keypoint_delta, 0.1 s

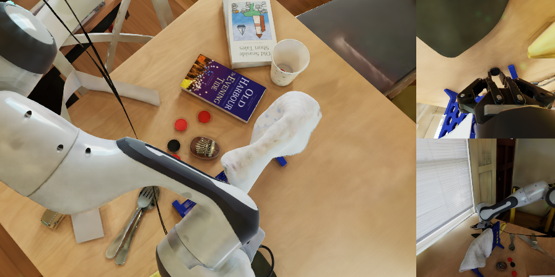R 15 924 48, -8 90 43, -99 0 -17, 30. Camera 941, 0 97 26, 100 0 0

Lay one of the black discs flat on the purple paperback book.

R502492493472500496531500507
